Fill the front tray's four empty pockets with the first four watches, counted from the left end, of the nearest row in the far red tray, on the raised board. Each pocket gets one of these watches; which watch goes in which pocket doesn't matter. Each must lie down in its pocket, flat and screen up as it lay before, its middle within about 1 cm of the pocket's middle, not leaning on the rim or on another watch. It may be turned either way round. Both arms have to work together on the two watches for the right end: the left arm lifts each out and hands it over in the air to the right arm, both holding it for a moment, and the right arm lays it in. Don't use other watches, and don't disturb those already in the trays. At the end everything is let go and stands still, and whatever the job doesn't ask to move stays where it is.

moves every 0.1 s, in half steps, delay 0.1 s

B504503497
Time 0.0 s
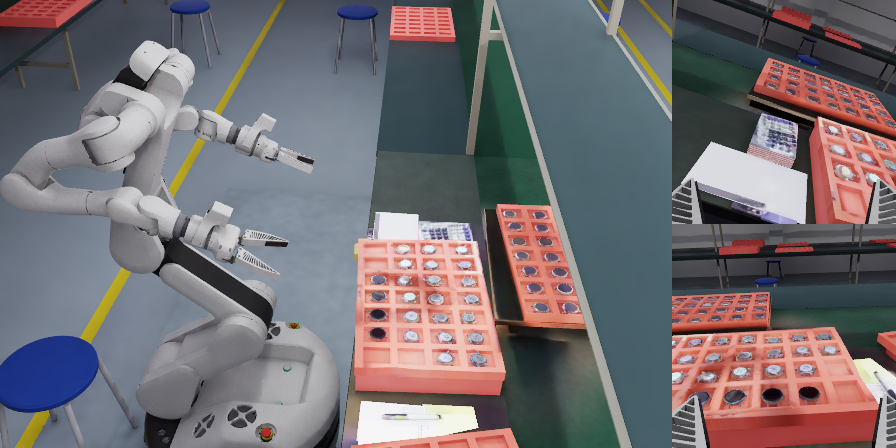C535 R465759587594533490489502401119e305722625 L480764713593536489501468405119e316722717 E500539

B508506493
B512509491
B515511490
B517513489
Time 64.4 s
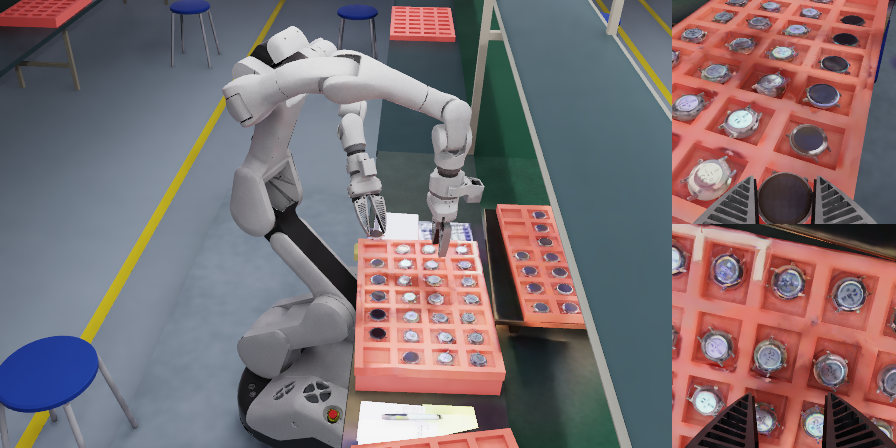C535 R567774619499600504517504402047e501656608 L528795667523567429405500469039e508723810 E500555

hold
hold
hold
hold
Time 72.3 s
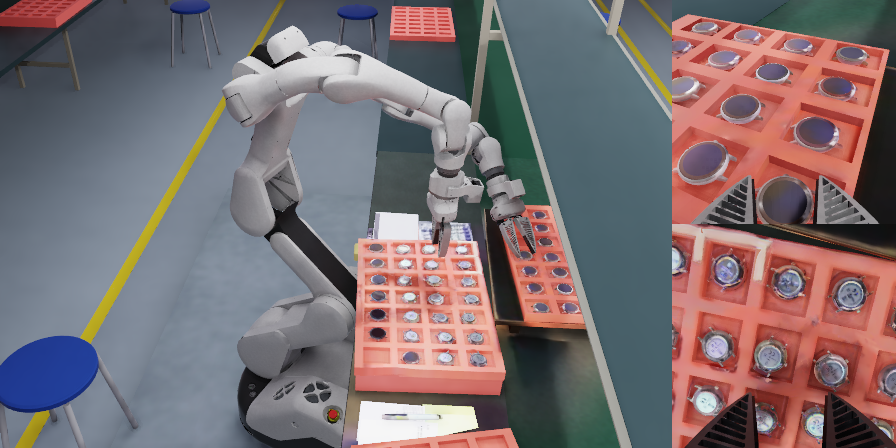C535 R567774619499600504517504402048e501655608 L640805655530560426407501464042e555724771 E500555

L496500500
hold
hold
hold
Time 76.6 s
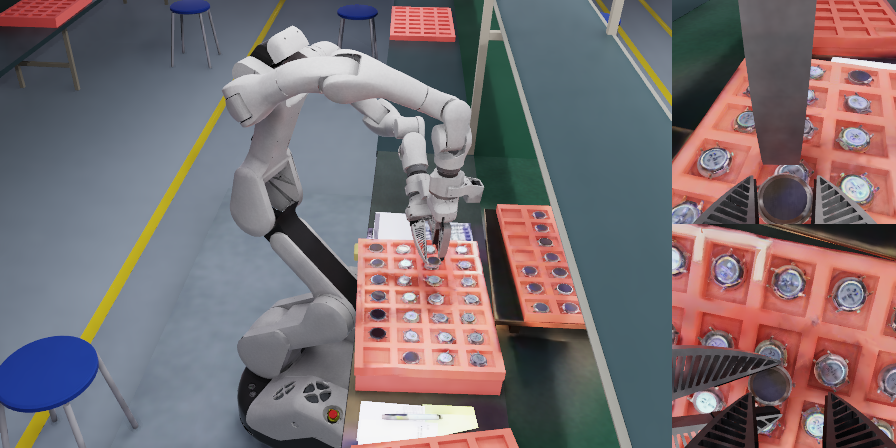C535 R567774619499600504517505402048e501655608 L566787623515559421402500481039e542740772 E500555

L503500501
hold
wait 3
R499512503
R499526507
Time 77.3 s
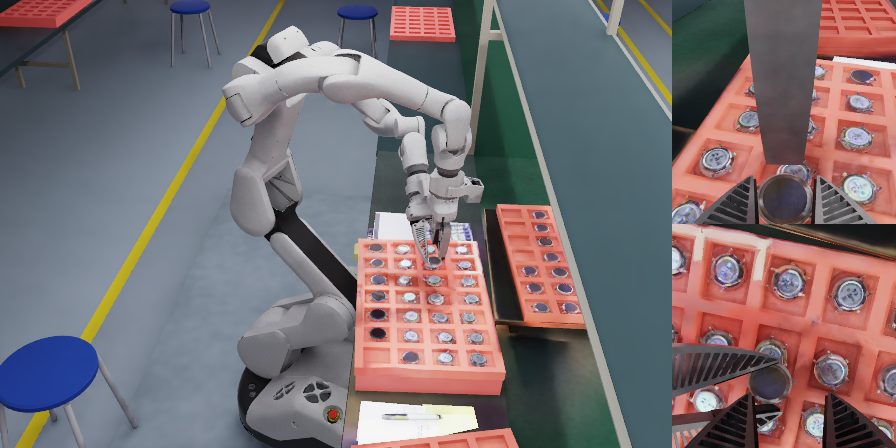C535 R567774619500600504517504402048e501655608 L566787623515559421402500481039e542740772 E500555

R496542514
R493548516
R492546518
R493542520
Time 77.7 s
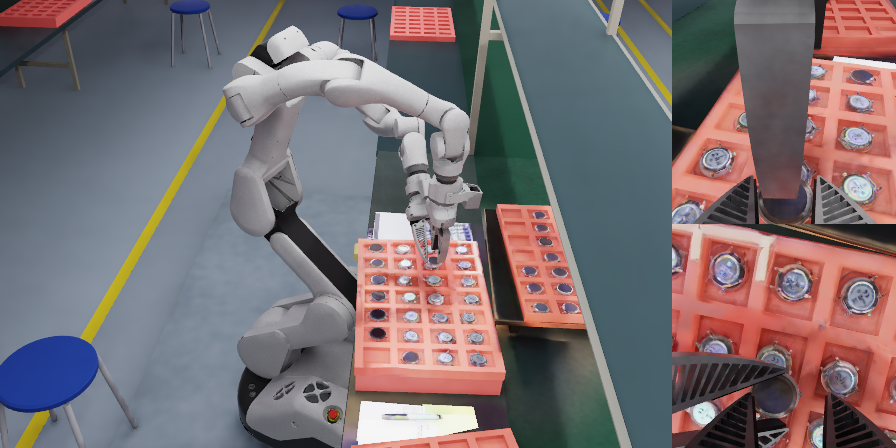C535 R567780621500600504517504402048e502658608 L566787623515559421402500481039e542740772 E500555

R493536516
R493530511
R494524506
R495520503
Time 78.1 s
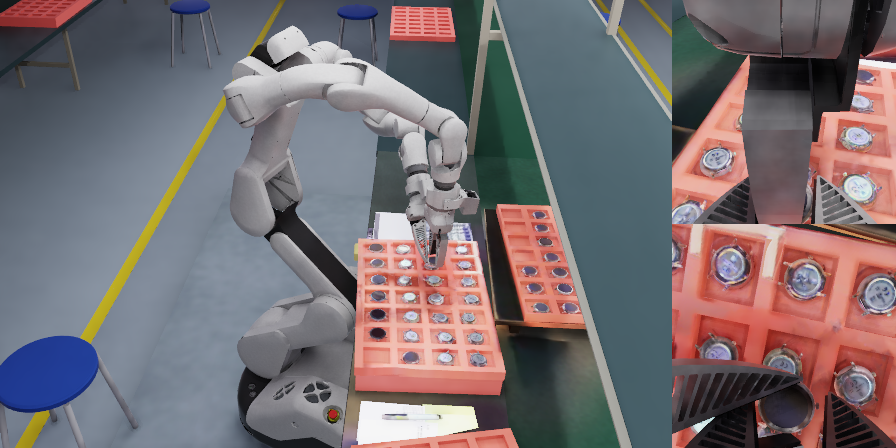C535 R567786624500600504517504402048e503660608 L567787623515559421402500481039e542740772 E500555

R497514502
R497508502
R498504501
hold
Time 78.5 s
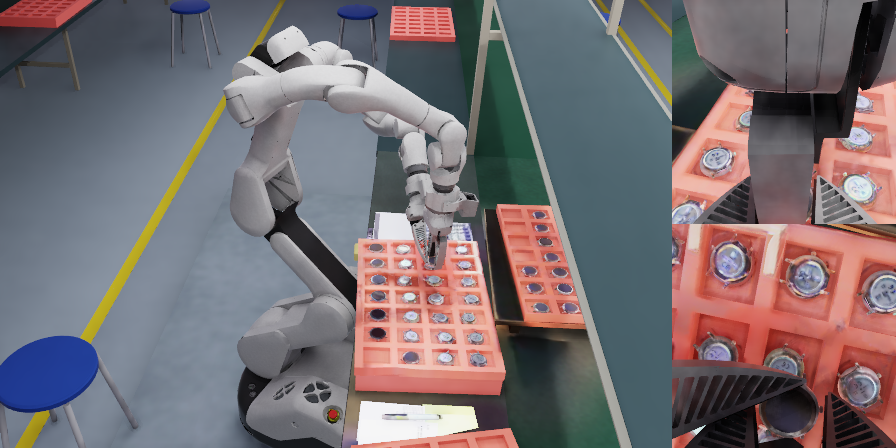C535 R566788624500600504518504402048e503661608 L567787623515560421402500481039e542740772 E500555

R497504499
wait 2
R498502501500498500495
R500500500500498500495
R500500500500500500492
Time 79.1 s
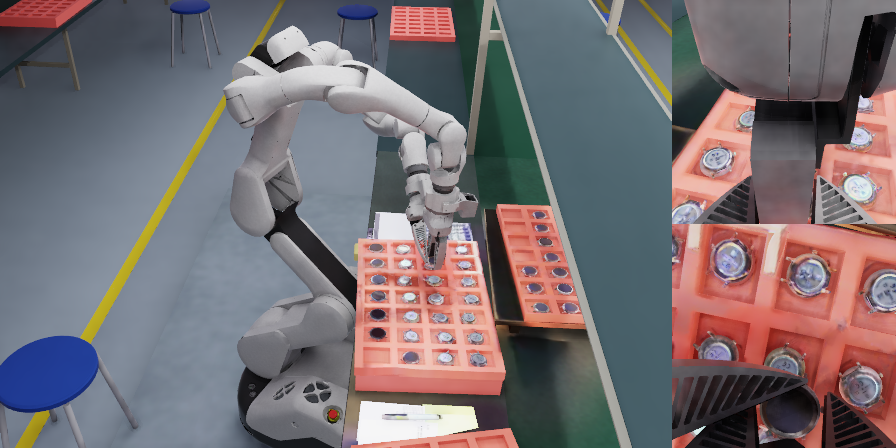C535 R566789624499600505518505402045e503662608 L567787623515560421402500481039e542740772 E500555

R501500497500500500492
R499500498500500500492
R499498498500500500492
R500498500500500500495
